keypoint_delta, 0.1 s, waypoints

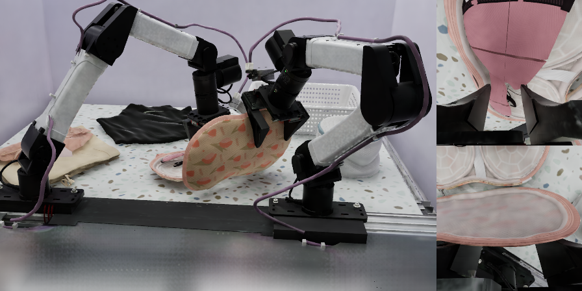R 125 421 1095, -31 82 48, 85 1 53, 82. L -41 499 1224, 11 99 8, 58 0 -82, 50. Camera 547, 0 37 93, 100 -1 0

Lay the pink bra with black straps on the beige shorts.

R500500500497500496504500501 L504513501503499498499499505
